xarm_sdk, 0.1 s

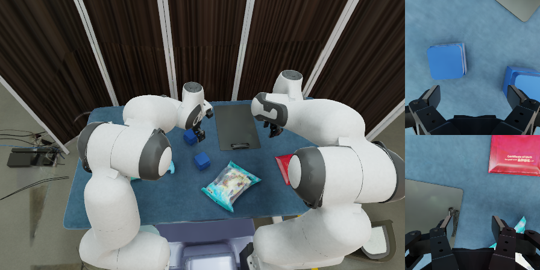R 505 -290 209, 0 0 -100, -97 -24 0, 50. L 542 57 126, 2 2 -100, -78 -62 -2, 85. Camera -118 39 1098, 56 -2 -83, -3 -100 1
right.set_servo_cartesian([504.6, -290.0, 209.4, 179.8, 0.1, -76.1])
right.set_gripper_position(500)
left.set_servo_cartesian([542.3, 56.6, 126.5, -178.6, 0.1, -51.4])
left.set_gripper_position(849)

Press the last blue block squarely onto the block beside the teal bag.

right.set_servo_cartesian([504.4, -290.1, 209.3, 179.8, 0.1, -76.0])
right.set_gripper_position(502)
left.set_servo_cartesian([572.3, 58.3, 109.7, -180.1, 0.0, -50.8])
